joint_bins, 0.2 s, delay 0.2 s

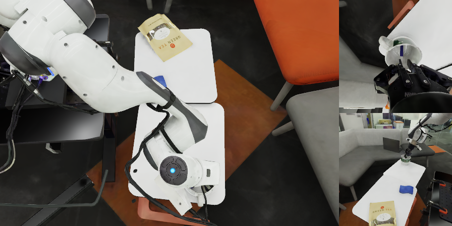R joints -60 56 17 -90 14 147 -99, 531 -450 95, 30 21 -93, -57 82 0, 26. Camera 400 -722 1098, 3 45 -89, 100 -7 0

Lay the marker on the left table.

128 129 128 129 128 128 128 75
